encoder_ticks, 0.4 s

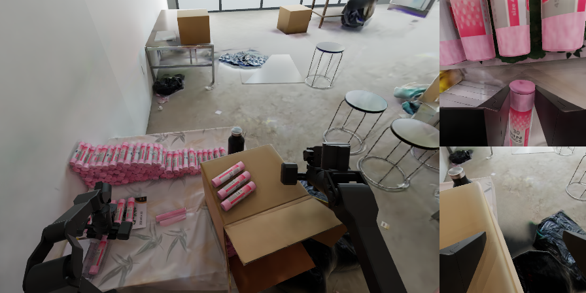R joints -1 69 76 -44 0 1, 356 -292 295, 80 -2 -60, -3 -100 -1, 86. L joints 18 96 58 -54 -17 16, 243 415 32, -11 27 -96, 2 -96 -27, 21. Camera -61 -25 819, 71 1 -71, 0 -100 -1
2037,2838,2918,1549,2048,2058,86,2251,3138,2711,1438,1859,2227,21

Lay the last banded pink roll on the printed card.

2037,2838,2918,1549,2048,2058,86,2250,3112,2757,1368,1858,2227,14
